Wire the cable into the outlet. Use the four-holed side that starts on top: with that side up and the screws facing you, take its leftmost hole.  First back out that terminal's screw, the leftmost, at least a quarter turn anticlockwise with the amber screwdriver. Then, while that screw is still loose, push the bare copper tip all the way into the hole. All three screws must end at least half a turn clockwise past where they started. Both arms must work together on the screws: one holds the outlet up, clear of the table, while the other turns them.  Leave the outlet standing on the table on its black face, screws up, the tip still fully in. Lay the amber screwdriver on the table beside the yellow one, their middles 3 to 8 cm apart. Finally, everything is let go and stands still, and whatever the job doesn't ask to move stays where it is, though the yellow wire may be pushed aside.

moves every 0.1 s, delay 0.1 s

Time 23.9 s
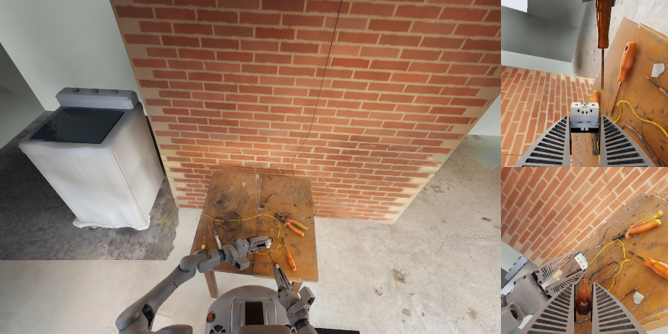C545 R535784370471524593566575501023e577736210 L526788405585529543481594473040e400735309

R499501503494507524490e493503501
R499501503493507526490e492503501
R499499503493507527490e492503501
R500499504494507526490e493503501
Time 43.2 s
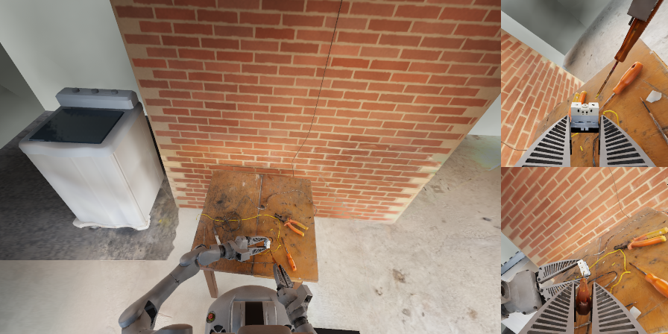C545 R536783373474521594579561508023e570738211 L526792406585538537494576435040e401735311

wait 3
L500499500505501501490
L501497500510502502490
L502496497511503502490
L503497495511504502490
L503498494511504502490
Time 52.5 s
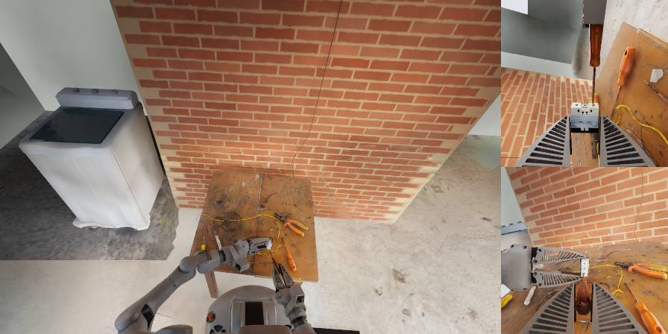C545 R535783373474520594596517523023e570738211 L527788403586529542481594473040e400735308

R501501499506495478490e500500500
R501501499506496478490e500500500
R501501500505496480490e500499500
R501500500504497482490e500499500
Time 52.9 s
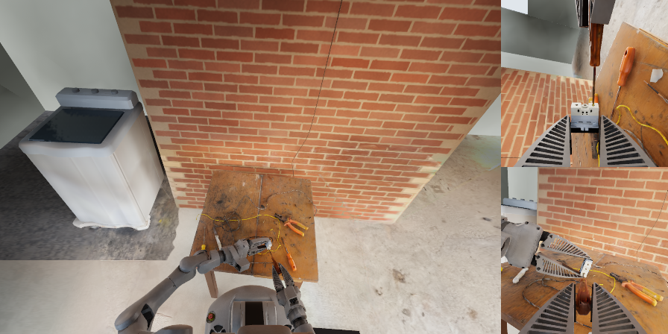C545 R535783373473520594594483530023e570738211 L527788403586529542481594473040e400735308

R501501500504497485490e500499500
R502501500503498489490e500500500
R502500500502499493490e501499500
Re501499500
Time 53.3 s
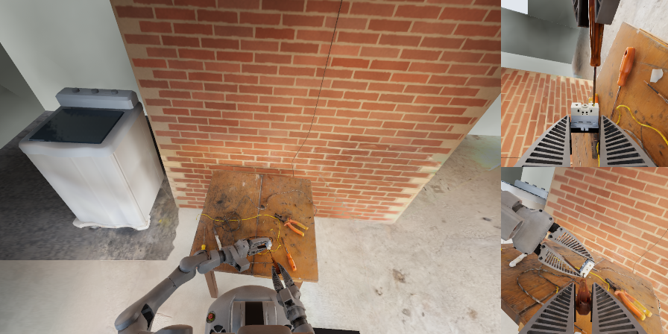C545 R535783373473520594587464532023e570738211 L527788403586529542481594473040e400735308

hold
R502500500
R502500500
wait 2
R502500500499501502490e500499500
R502500500497502508490e500500500
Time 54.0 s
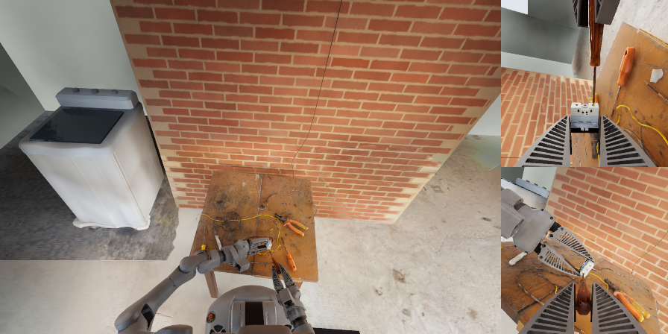C545 R535783373474520594587462532023e570738211 L527788403586529542481594473040e400735308

R501500500496504516490e500500500
R500501500495504521490e500500500
R499501500494504524490e500500500
R499500500493505524490e500500500
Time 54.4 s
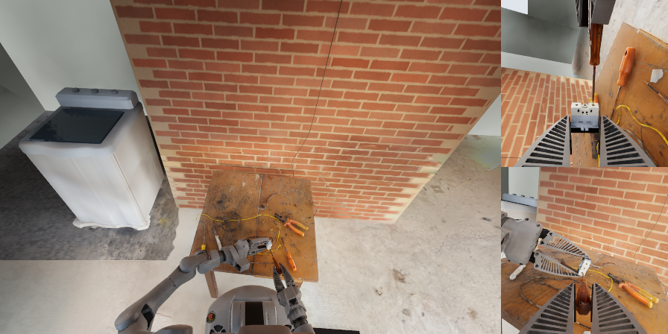C545 R536783373474520595595487529023e570738211 L527788403586529542481594473040e400735308

R499500500494504521490e500500500
R498500500495503517490e499500500
R498500500497502511490e499500500
R498500499499501505490e500500500
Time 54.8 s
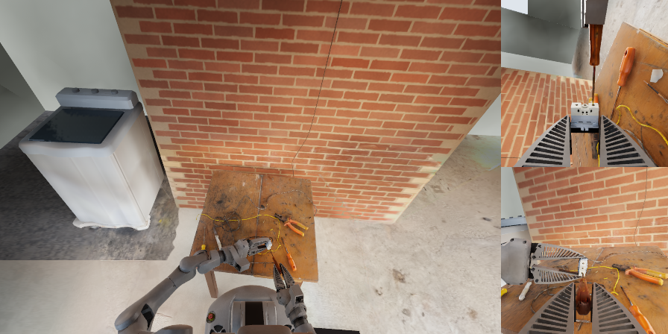C545 R536783373475521594596514523023e570738211 L527788403586529542481594473040e400735308

R498500499
R498500499
R498499500
R498499500
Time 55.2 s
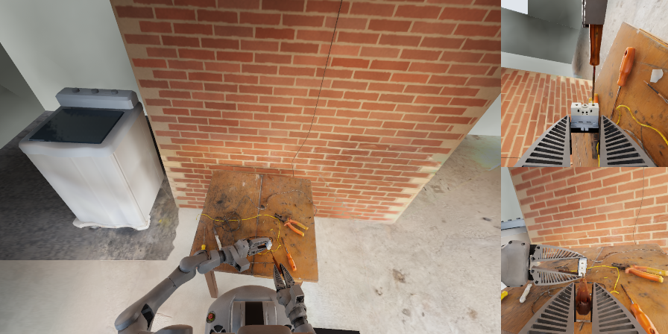C545 R537783373475521595596516522023e570738211 L527788403586529542481594473040e400735308

R498500500
R498500500
R498499500
hold
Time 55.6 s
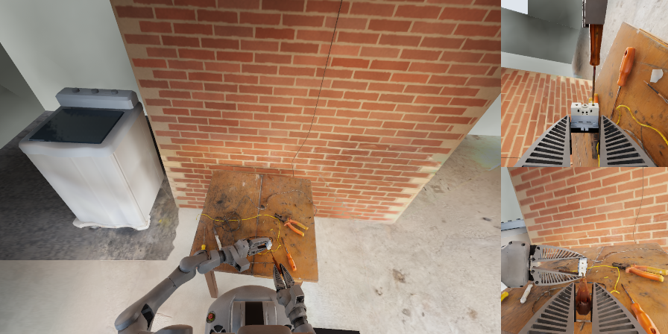C545 R536783373475521595596517522023e570738211 L527788403586529542481594473040e400735308

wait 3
R500500500501499498490e501500500
R500500500502498492490e501500500
R501499500504497484490e500500500
R501500500506496479490e500500500
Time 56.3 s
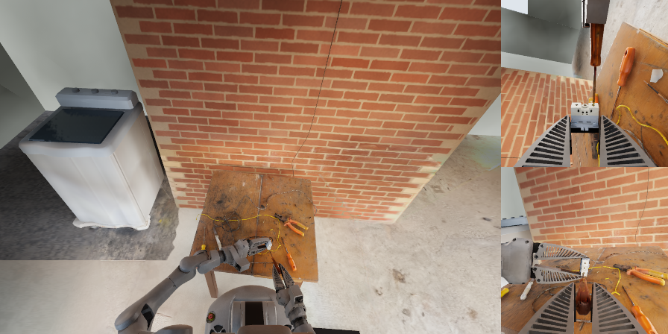C545 R535783373474521594596509525023e570738211 L527788403586529542481594473040e400735308

R501500500506495477490e499500500
R500500500506495477490e499500500
R501500500506495478490e499500500
R501501500505496482490e500500500
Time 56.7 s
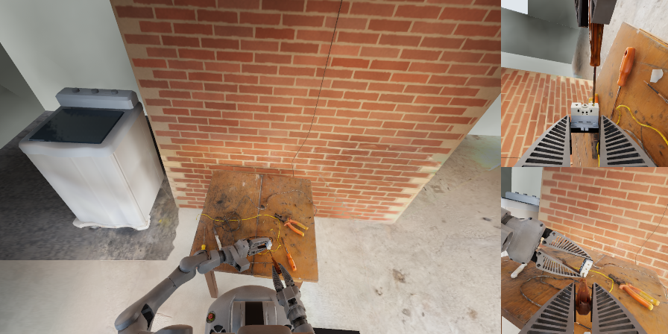C545 R535783373474520594592476531023e570738211 L527788403586529542481594473040e400735308

R502501500503498489490e500500500
R502500500501500495490e500500500
R502500500
R502501500
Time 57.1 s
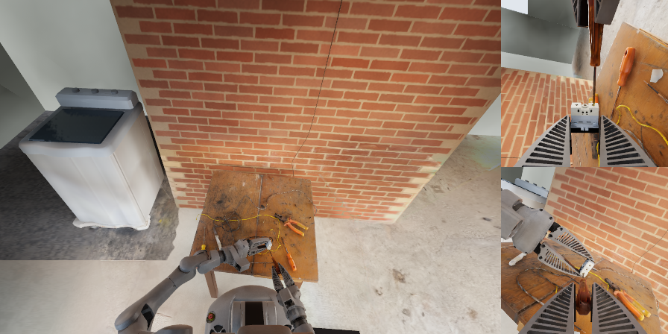C545 R535783373474520594587463532023e570738211 L527788403586529542481594473040e400735308

R502501500
R502501500
hold
hold
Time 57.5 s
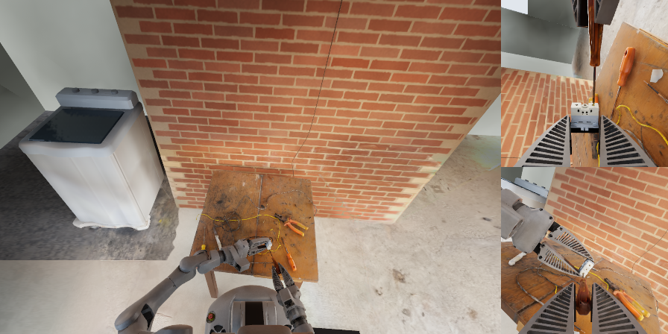C545 R535783373474520594587463532023e570738211 L527788403586529542481594473040e400735308

hold
hold
L500500502
L499501504
L499500504
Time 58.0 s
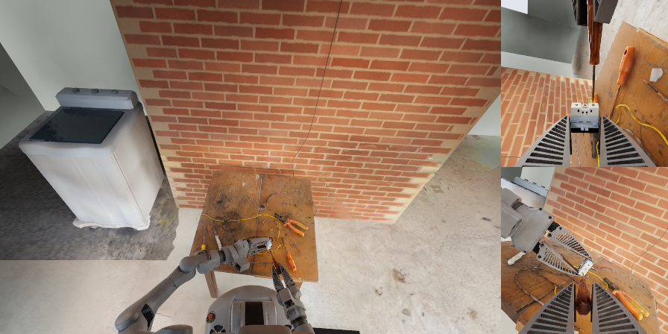C545 R536783373474520594587462532023e570738211 L527788404586529542481594473040e400735309

L500499503
L501501501
L501503499
L500502499
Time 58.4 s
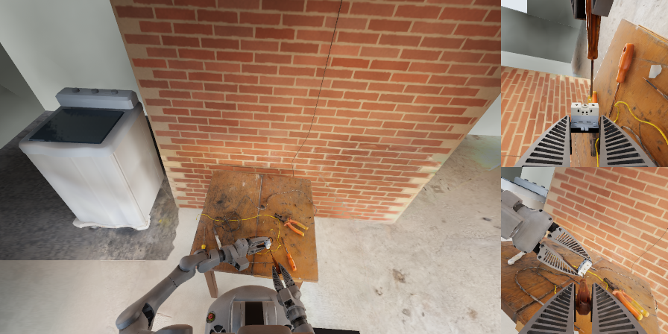C545 R536783373474520594587462532023e570738211 L526789405586530542481594472040e400735309

L500503498
L500504498
L500505497
L501503498
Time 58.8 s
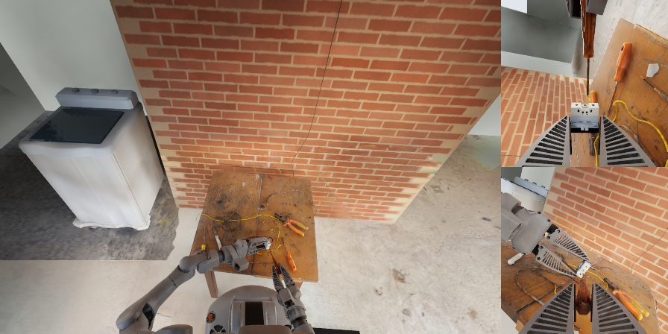C545 R536783373474521594587462532023e570738211 L526790405586529542481594473040e400735309

L501501498
L501500498
L501500498
L501500498
L501500498
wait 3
R500500500501499499490e501500500
R500499500502499495490e501500500
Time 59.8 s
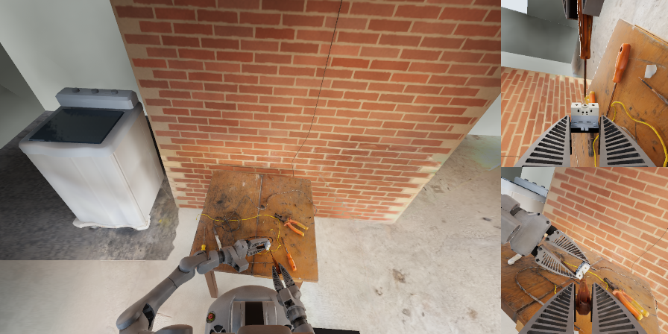C545 R536783373474520594587462532023e570738211 L526791404586529542481594473040e400735309

R498499500503498491490e500500500
R498499500504497487490e500500500
R498499500505496483490e500500500
R498499500505495481490e499500500
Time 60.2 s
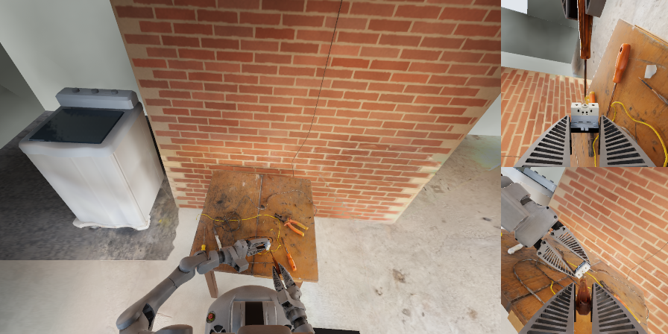C545 R536783373474520594578446533023e570738211 L526791404586529542481594473040e400735309

R498499500506495479490e499500500
R499499500506495478490e499500500
R499499500506495478490e499500500
R499499500506495478490e499500500
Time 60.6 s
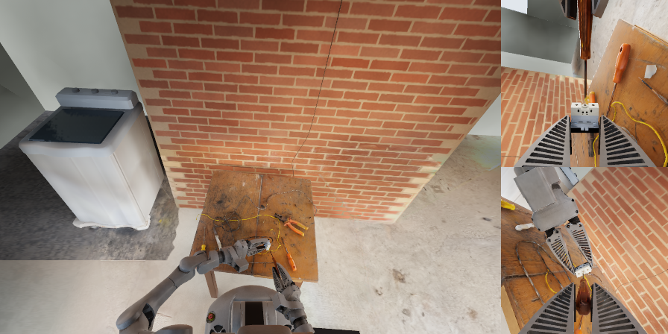C545 R535783372473520594554422532023e570738211 L526791404586529542481594473040e400735309

R499500500506496480490e499500500
R499500500505496482490e500500500
R499500500504497485490e499500500
R499500500503498490490e499500500
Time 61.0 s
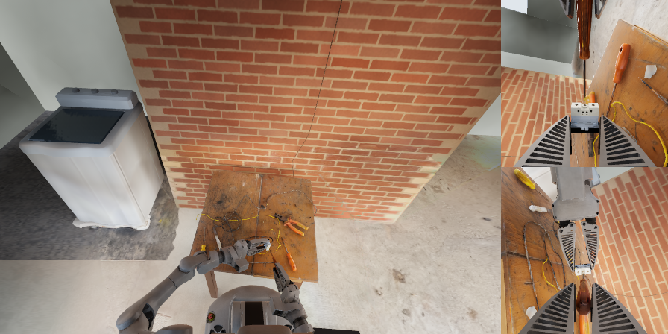C545 R535783372473520594526407527023e570738211 L526791404586529542481594473040e400735309

R499500500502498495490e499500500
Re500500500
hold
hold
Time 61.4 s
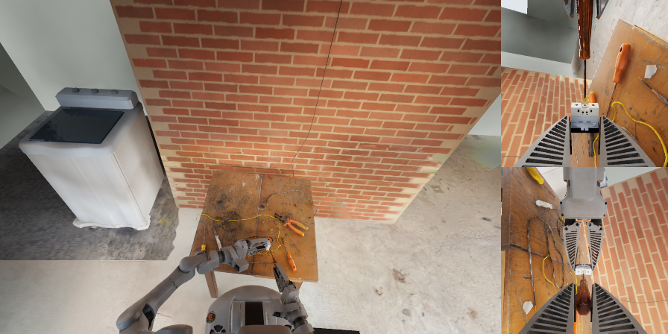C545 R535783372473520594519405526023e570738211 L526791404586529542481594473040e400735309

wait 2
L501499499
L502499497
L500500498
L499501500
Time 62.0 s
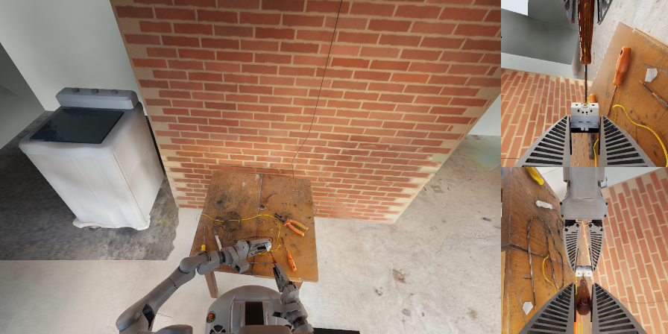C545 R535783372473520594519405526023e570738211 L527790403586529542481594473040e400735309

hold
hold
L500500500
hold
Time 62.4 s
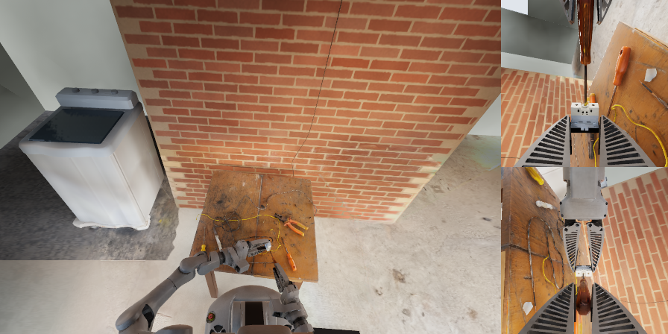C545 R535783372473520594519405525023e570738211 L526790403586529542481594473040e400735308

L500501499
hold
hold
L500500499
hold
L500500498
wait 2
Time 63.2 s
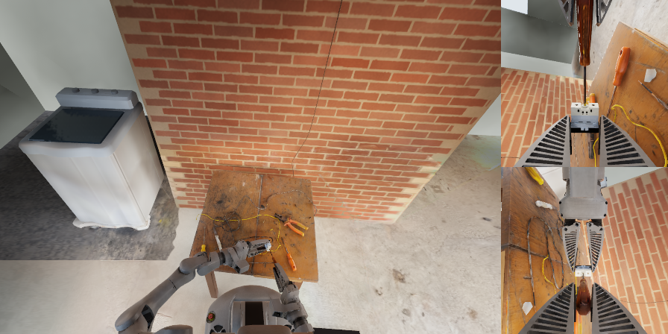C545 R535783372473520594519405525023e570738211 L526790403586529542481594473040e400735308

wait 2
R500500500499501501490e498499499
R500500500498502505490e498499499
R500500500497503511490e499499499
R500500500495504516490e500499500
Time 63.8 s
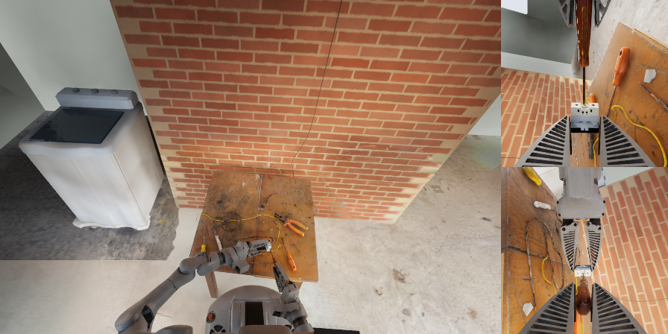C545 R535783373473520594524406526023e570738211 L526790402586529542481594473040e400735308

R500499500495504519490e500499500
R501500500494505522490e500500500
R501500500493505524490e500500500
R501500500493505525490e500500500
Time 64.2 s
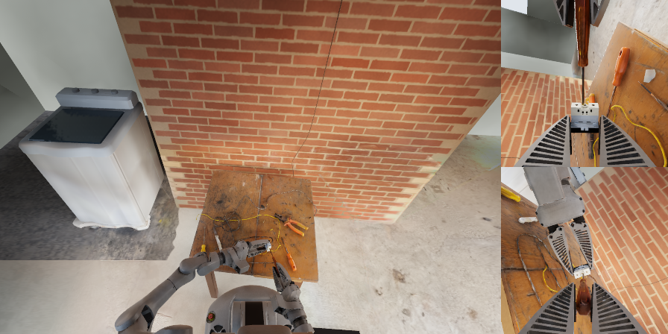C545 R535783373474520594551420531023e570738211 L526791402586529542481594473040e400735308

R501500499493505525490e500500500
R500501499493505524490e500499500
R499501499494505522490e500499500
R499501499494504520490e500500500
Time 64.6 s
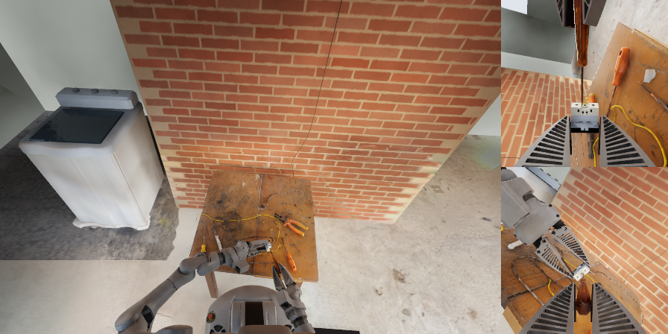C545 R536782373474520595578447532023e570738211 L526791402586529542481594473040e400735308

R499502499495503517490e501500500
R499502499496502513490e501500500
R499502499497501508490e500500500
R499501499499501503490e500500500
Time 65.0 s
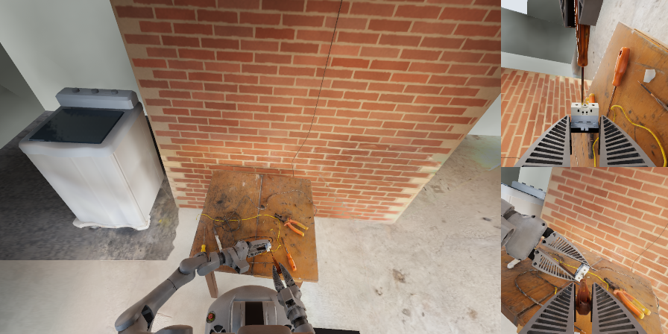C545 R536783373474520595589467531023e570738211 L526791402586529542481594473040e400735308

hold
R498502499
R498502499
R498501499
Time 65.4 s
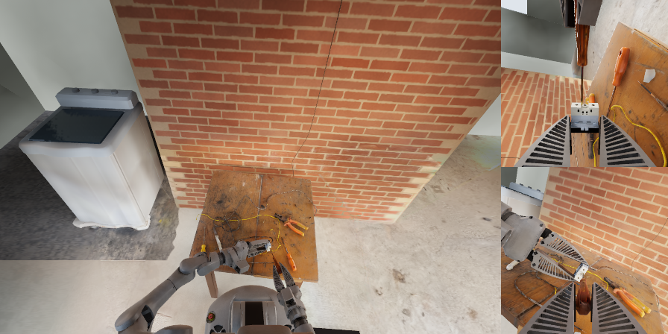C545 R536782373475520595590468531023e570738211 L526791402586529542481594473040e400735308

R498501499
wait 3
L500500502
L499501504
L499500505
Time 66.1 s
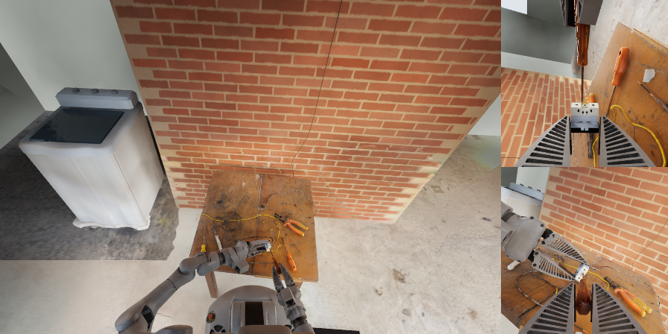C545 R536783373475520595590468531023e570738211 L526791403586529542481594473040e400735308

L500499505
L500500504495499498490
L500501502490498497490
L500503501489498498490
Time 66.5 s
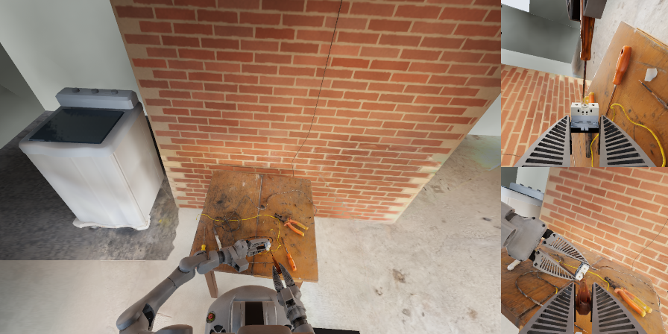C545 R536783373475520595590468531023e570738211 L526791404586530541483593467040e401735309

L499503502489497498490
L498503504489496499490
L498503503489497499490
L499501503490497498490
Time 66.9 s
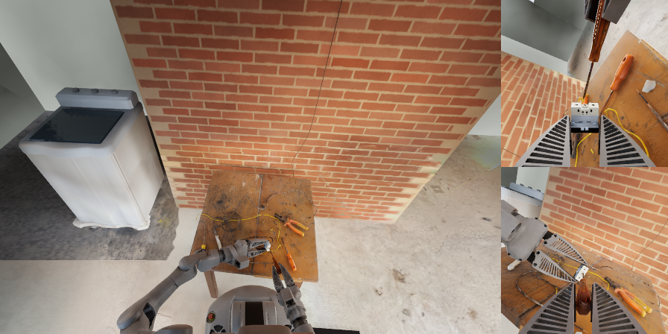C545 R536783373475520595590468531023e570738211 L526793403586534539488587451040e401735310

L498502505490496498490
L498503504489496498490
L498502503489497498490
L499501503494498499490
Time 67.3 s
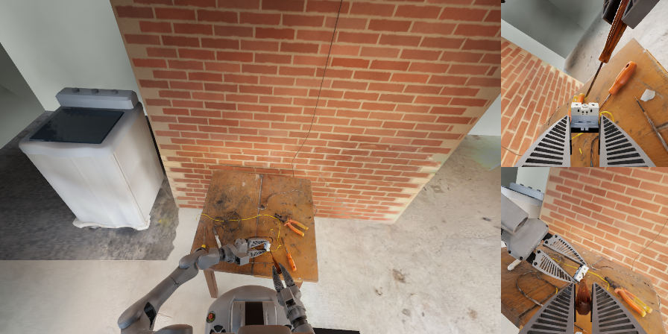C545 R536783373475520595590468531023e570738211 L526793403586536537493578438040e401736310

L498500504
L499500503
L499500503
L499501502
L499501502
L499500502
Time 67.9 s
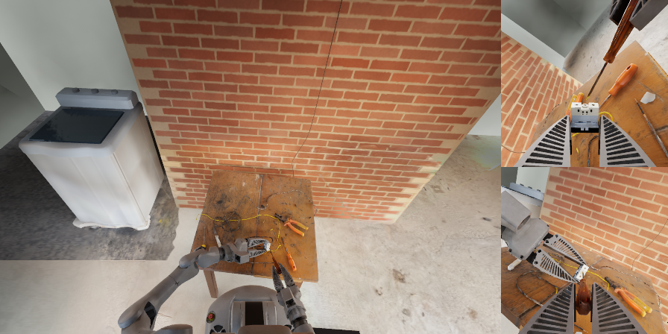C545 R536783373475520595590468531023e570738211 L525794404585537536495576435040e401736310

hold
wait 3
L500499500505501501490
L501498500509503502490
L502497498511504502490
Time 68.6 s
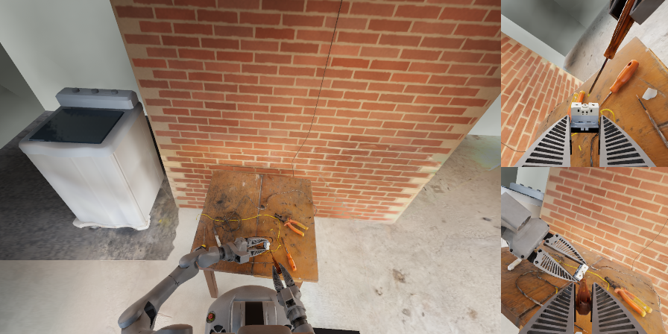C545 R536783373475520595590469531023e570738211 L525793405585537538493579439040e401736310

L502498498512504502490
L502497498511504502490
L502498497511504502490
L501497498511503502490
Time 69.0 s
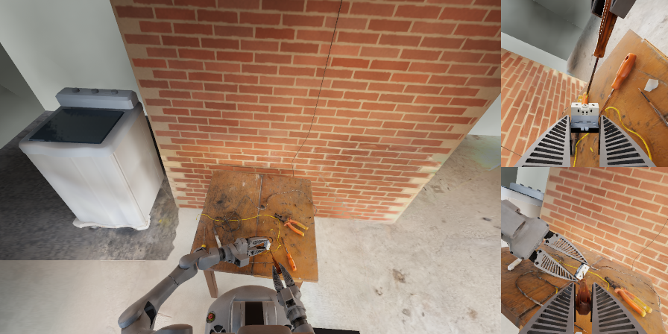C545 R536783373474520595590469531023e570738211 L526792405586534539487587453040e401735310

L501498497511503502490
L502498495511504502490
L503499495511504502490
L502501496506503501490
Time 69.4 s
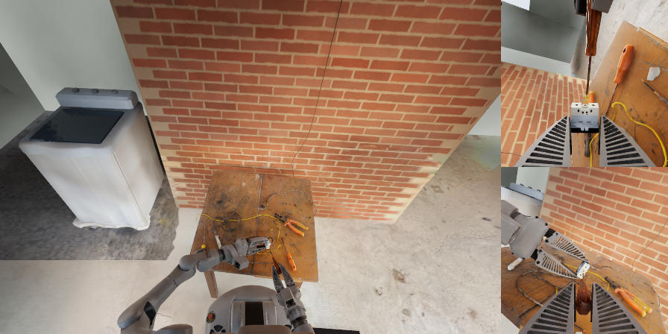C545 R536783373474520595590469531023e570738211 L526791406586530541482593469040e401735310

L501501495
L501500496
L502500497
L502500497
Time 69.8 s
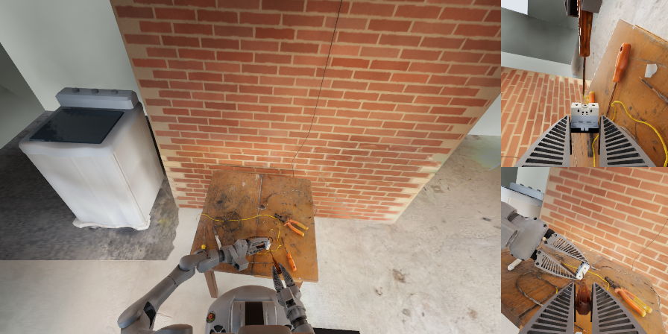C545 R536783373474520595590469531023e570738211 L526791405586529541481594472040e401735310

L502500497
L501500498
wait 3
R500500500500499499490e501500500
R500500500501498495490e501500500
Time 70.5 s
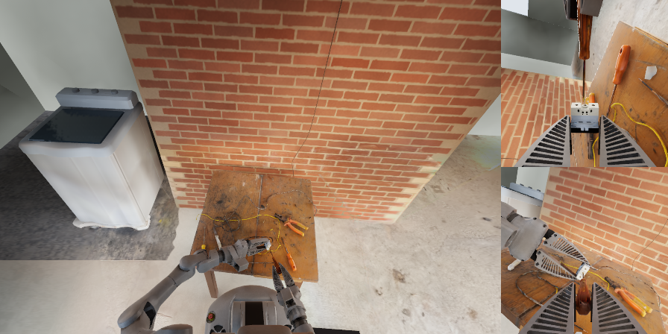C545 R535783373474520594590469531023e570738211 L526791404587529541481594472040e401735310

R502500500503498490490e501500500
R501500500504497485490e500500500
R501499500505496482490e500500500
R501499501506496479490e500500500
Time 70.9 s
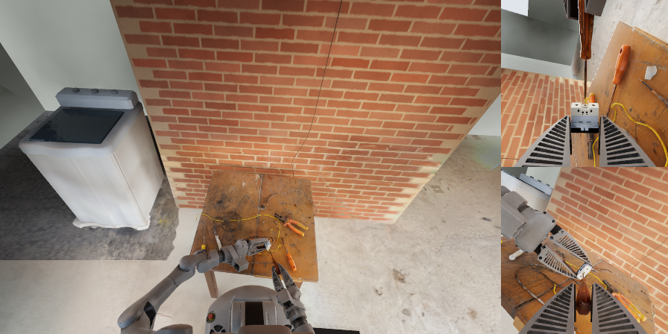C545 R535783372474520594582453533023e570738211 L526791404587529541481594472040e401735310

R501500501506496477490e500500500
R500500501506495477490e499500500
R500499501507495477490e500500500
R501498501507495478490e500500500
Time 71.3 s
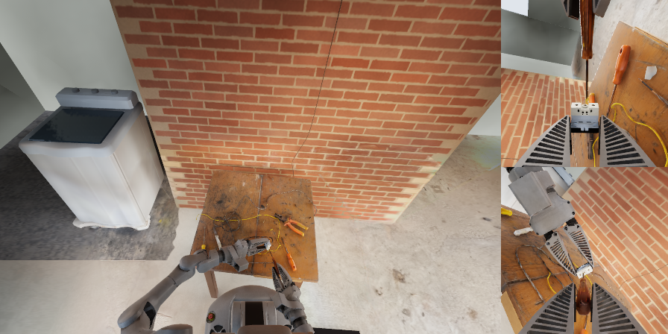C545 R535783372474521594560427533023e570737211 L526791404587529541481594472040e401735310

R501499501506495479490e500500500
R501499501505496481490e499500500
R501499501504497484490e499500500
R501499501504498488490e500500500
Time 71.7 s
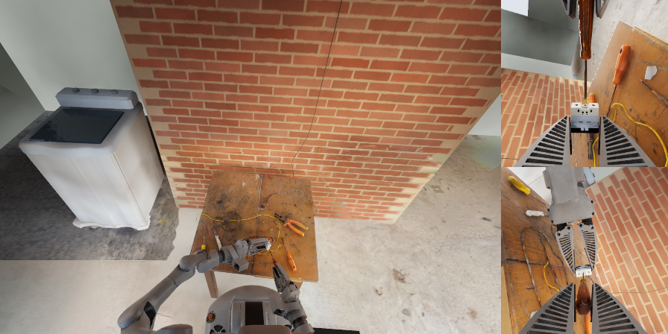C545 R535783372473520594534410529023e570737211 L526791404587529541481594472040e401735310

R501500500502499493490e500500500
Re500500500
hold
hold
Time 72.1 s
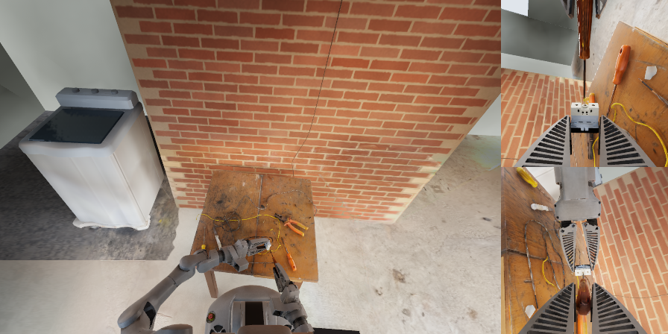C545 R535783372473520594526407527023e570737211 L526791404587529541481594472040e401735310

hold
hold
L500499498
L501499496
L500499497
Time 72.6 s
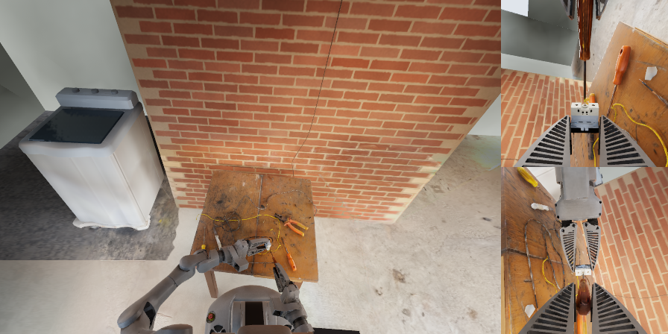C545 R535783372474520594525407527023e570737211 L527791404587529540481594472040e401735310

L499500499
hold
hold
L498501501
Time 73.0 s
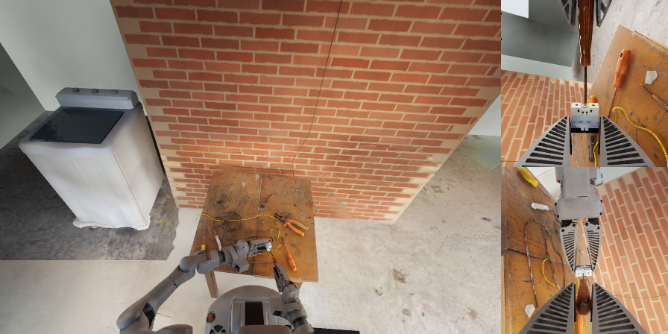C545 R535783372474520594525407527023e570737211 L527790403587529540481594473040e401735309

L498501501
hold
hold
L500500499
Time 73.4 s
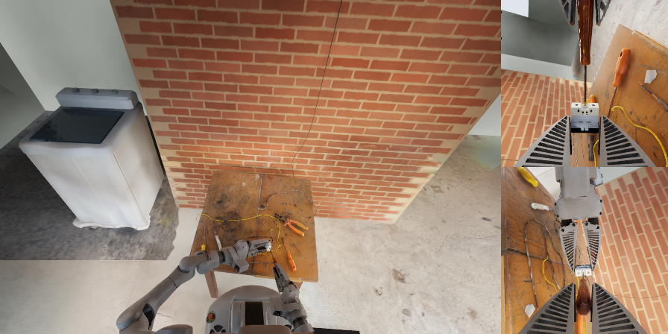C545 R535783372474520594525407527023e570737211 L527790403587529540481594472040e400735309

hold
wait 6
R500500500500500501490e501501501
R500500500499501505490e501501501
R500500501497502511490e500501500
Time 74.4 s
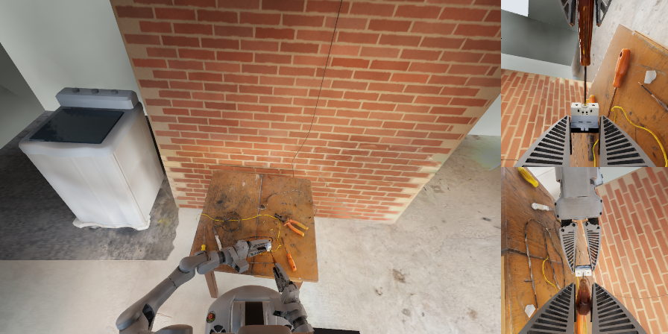C545 R535783372473520594527408527023e570737211 L527790403587529540481594472040e400735309

R501500501496503515490e500501500
R501499501495504519490e500500500
R501499501495505522490e499500500
R501499501494505523490e499500500
